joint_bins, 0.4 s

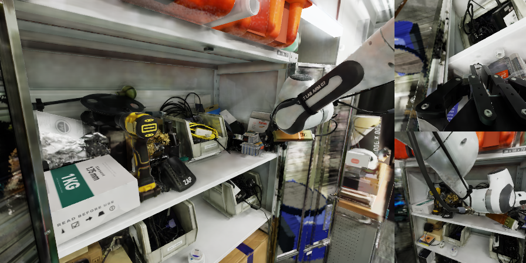R joints -24 24 8 -103 -18 158 20, 740 -224 353, 46 -21 -86, 41 91 -1, 15. Camera 167 442 603, 86 -46 -21, -47 -88 1

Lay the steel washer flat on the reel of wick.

129 128 127 128 129 128 127 36
